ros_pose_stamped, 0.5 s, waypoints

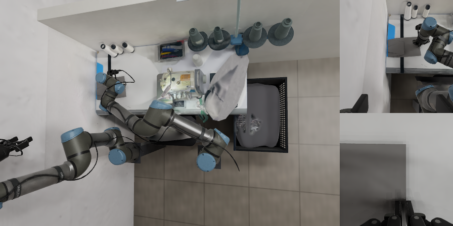R 531 370 188, 0 0 -100, 11 -99 0, 9. L 165 522 885, 41 3 -91, 2 -100 -3, 87. Camera 255 -460 1666, 4 29 -96, 0 -96 -29
right_pose: {position: {x: 0.5306, y: 0.3703, z: 0.1877}, orientation: {x: -0.998, y: -0.057, z: -0.002, w: 0.002}}
right_gripper: {position: 0.0088}
left_pose: {position: {x: 0.1651, y: 0.5220, z: 0.8845}, orientation: {x: -0.978, y: -0.008, z: -0.208, w: 0.015}}
left_gripper: {position: 0.0874}

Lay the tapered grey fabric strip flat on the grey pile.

right_pose: {position: {x: 0.5128, y: 0.3345, z: 0.3869}, orientation: {x: -0.993, y: -0.049, z: 0.005, w: 0.107}}
right_gripper: {position: 0.0004}
left_pose: {position: {x: 0.1648, y: 0.5222, z: 0.8843}, orientation: {x: -0.978, y: -0.008, z: -0.208, w: 0.015}}
